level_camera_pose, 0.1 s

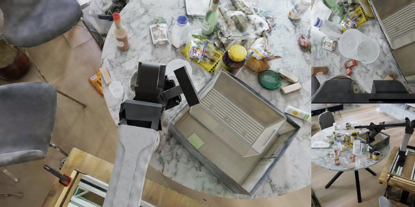R -7 584 240, 28 79 55, 42 41 -81, 5. Camera 749, 0 94 35, 100 0 0
R498646310528579555542541419005

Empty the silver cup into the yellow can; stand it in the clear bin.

R493644304516583554520551416000
